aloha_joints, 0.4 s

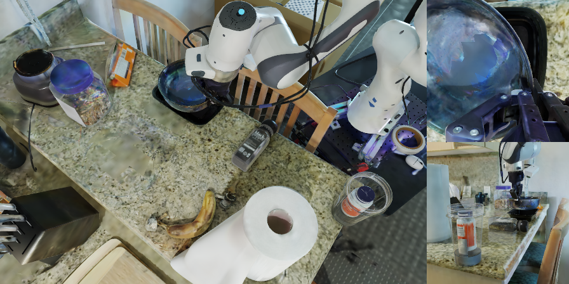R joints 2 5 -22 -116 -11 128 -28, 560 -233 105, 5 -24 -97, -24 94 -24, 7. Camera 868 250 831, -28 -42 -86, -83 55 0
[0.039, 0.093, -0.380, -2.018, -0.193, 2.242, -0.485, 0.08]

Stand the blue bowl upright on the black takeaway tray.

[0.041, 0.046, -0.390, -2.046, -0.246, 2.253, -0.473, 0.00]
